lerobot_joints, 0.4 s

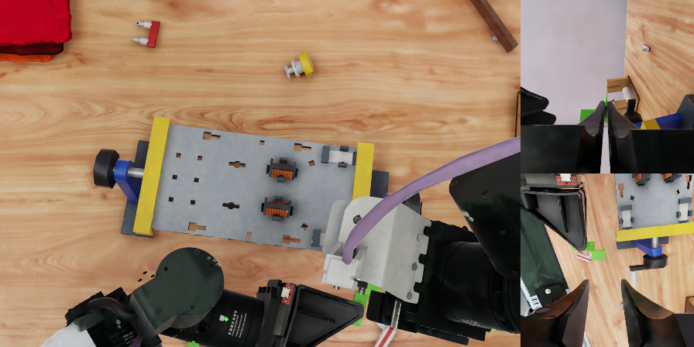R joints 38 71 80 -73 -18 -35, 177 -128 244, 14 50 -85, 97 -23 3, 33. L joints -55 89 32 38 49 104, 145 -87 165, -26 -94 -20, 4 19 -98, 2. Camera 148 -1 755, 24 0 -97, 0 -100 0
{"right_j1.pos": 38.0, "right_j2.pos": 71.2, "right_j3.pos": 79.9, "right_j4.pos": -73.0, "right_j5.pos": -17.8, "right_j6.pos": -35.2, "right_grip.pos": 37, "left_j1.pos": -55.3, "left_j2.pos": 88.6, "left_j3.pos": 32.4, "left_j4.pos": 38.2, "left_j5.pos": 48.6, "left_j6.pos": 104.1, "left_grip.pos": 3}

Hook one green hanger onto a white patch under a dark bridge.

{"right_j1.pos": 38.0, "right_j2.pos": 71.2, "right_j3.pos": 79.9, "right_j4.pos": -73.0, "right_j5.pos": -17.8, "right_j6.pos": -35.2, "right_grip.pos": 37, "left_j1.pos": -54.9, "left_j2.pos": 88.7, "left_j3.pos": 33.6, "left_j4.pos": 38.3, "left_j5.pos": 49.4, "left_j6.pos": 104.4, "left_grip.pos": 0}
